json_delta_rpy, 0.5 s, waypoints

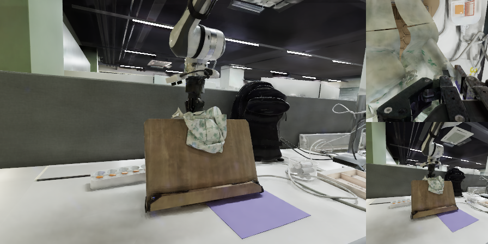R 684 13 235, 0 1 -100, 100 -2 0, 15. Camera 50 318 309, 92 -38 -11, -38 -92 5

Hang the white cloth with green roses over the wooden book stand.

{"arm": {"position": {"x": 0.8, "y": 0.0, "z": -1.3}, "rotation": {"roll": 0.0, "pitch": -0.1, "yaw": 0.2}, "grip": 0.40}}
